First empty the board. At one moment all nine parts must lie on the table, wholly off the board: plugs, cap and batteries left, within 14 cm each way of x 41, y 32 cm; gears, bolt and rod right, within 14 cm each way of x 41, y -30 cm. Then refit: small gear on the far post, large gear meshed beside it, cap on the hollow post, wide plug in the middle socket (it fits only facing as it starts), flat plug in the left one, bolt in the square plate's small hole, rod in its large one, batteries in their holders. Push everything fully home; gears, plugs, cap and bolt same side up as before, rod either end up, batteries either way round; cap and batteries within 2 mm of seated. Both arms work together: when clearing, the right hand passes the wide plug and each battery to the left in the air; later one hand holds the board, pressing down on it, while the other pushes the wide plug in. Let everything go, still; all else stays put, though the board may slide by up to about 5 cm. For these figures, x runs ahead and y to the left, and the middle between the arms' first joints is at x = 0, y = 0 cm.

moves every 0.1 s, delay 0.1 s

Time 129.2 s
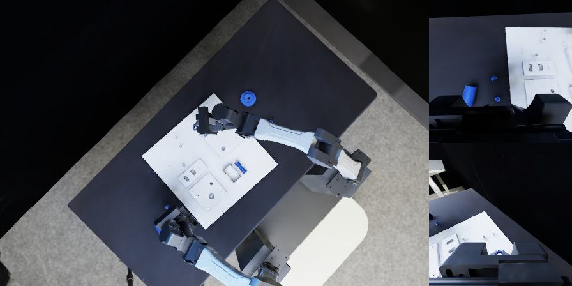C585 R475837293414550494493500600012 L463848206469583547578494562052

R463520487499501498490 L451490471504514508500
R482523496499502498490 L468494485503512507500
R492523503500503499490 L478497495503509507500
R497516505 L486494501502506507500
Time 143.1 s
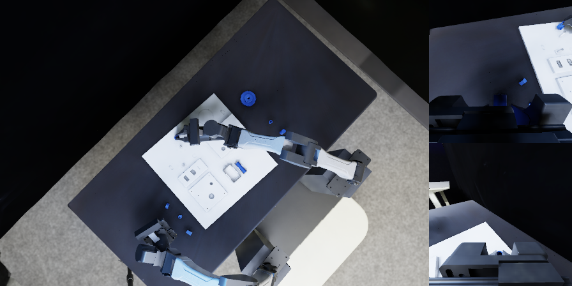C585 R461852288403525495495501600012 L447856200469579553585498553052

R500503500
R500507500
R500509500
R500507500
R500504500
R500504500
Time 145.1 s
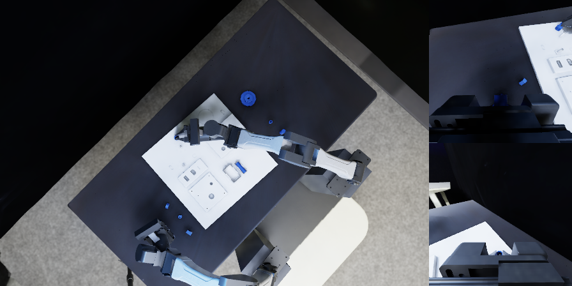C585 R461853288403524495495500600012 L447856200469579553585498553029

R500494500500500499516 L500500500500500500492
R499488501 L499500500500500500492
R498480501
R497475502
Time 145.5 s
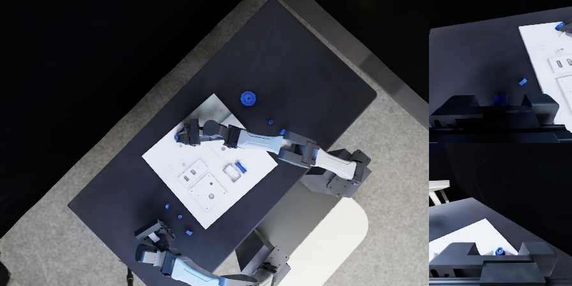C585 R462856288404527495495502600028 L447856200469579553585498553029

R496463502502500505500 L495489501501500502490
R493450503502500507500 L490478502501500504490
R496443502502500507500 L487460503502500506490
R499436502502501506500 L481443505503500509490
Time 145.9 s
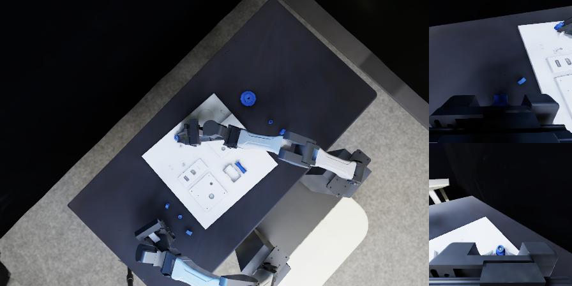C585 R463857288405529494495502600028 L448855200471580553585496553029

R518440504501502503522 L497447505502499506490
R535446507501503501522 L516461504501499502490
R550451517501505501510 L541483511500498497490
R557456524502506501500 L557501517499497495490
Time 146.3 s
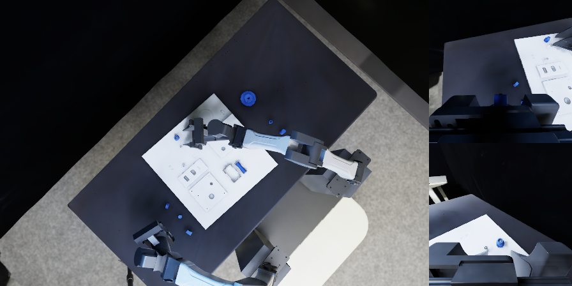C585 R473853289407535497498504600050 L451840202467577555585500552029

R560457533503508503500 L563510528500494495490
R561456538504509504500 L557508536501492498490
R561455543504509504500 L552503543502489500490
R562456545505509504500 L552501545502488501490
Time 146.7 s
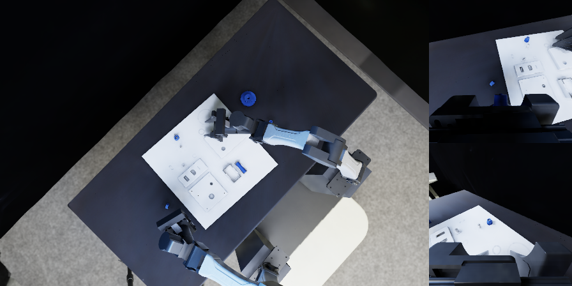C585 R495851300409540507510505599050 L472840215468576556586499551029

R564459547505509503500 L554503547502486500490
R566462546505508503500 L555505547502484500490
R566469543505508501500 L557505547502483500490
R566476540504507500500 L557505546502482500490
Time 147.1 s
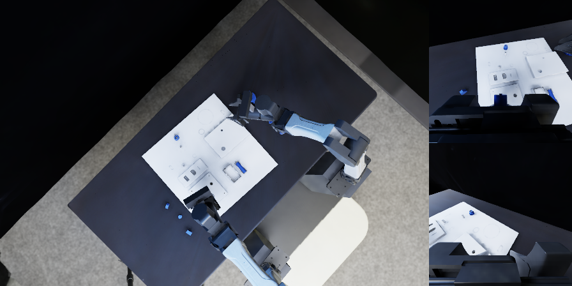C585 R519848317412543521525504597050 L493840236464573558585500553029

R554488531504504501500 L553505541502481501490
R542497524504502502500 L547507537503481502490
R522499511504499502500 L531512529502482503490
R508498502504497503500 L519514523502484503490
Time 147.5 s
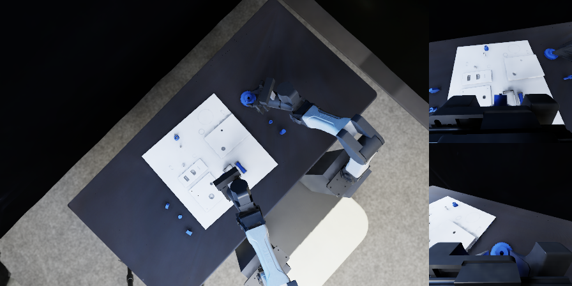C585 R536852328415546528533503594050 L514842248459573556581500559029

R500493499504497503500 L503513515503487503490
R499495496502497502500 L495513510503490502490
R500494496502497501500 L492511504501492501490
R499492497502498501500 L495513499498495501490
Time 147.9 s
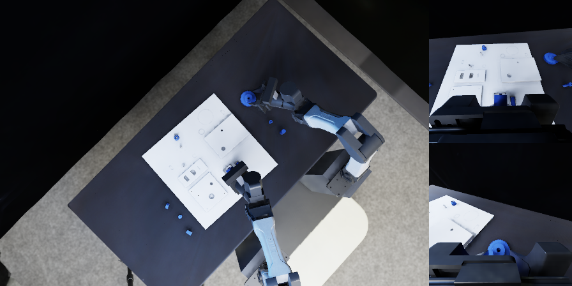C585 R536852328414544528532502595050 L516843253453569555576499565029

R499491498502498501500 L496512498498496500490
R500491498502498501500 L497512499498497500490
R500491498502498502500 L497512498497497500490
R500491498 L497512498497497500490
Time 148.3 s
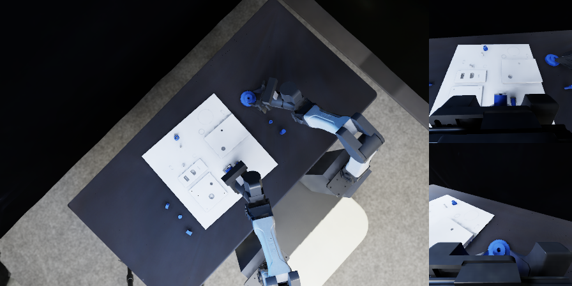C585 R536852327414544527531502595050 L516844253452569554575500566029

R499491499 L498510498498498500490
R498489502502500502500 L498505499
R498489502 L499503499
R498491502 L500504498
